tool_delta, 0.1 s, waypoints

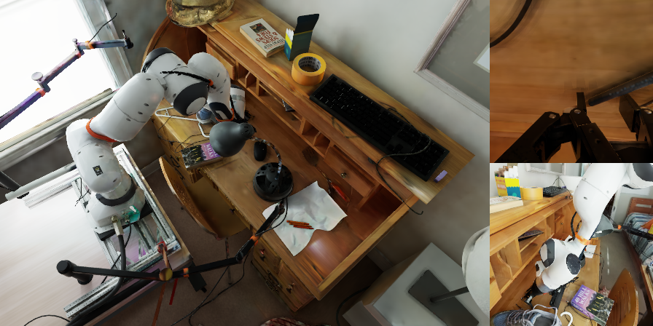R 20 1258 1002, 53 77 35, -62 7 78, 40. Camera 1446, 0 86 50, 100 0 0

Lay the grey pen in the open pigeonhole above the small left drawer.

R505501499499501501460
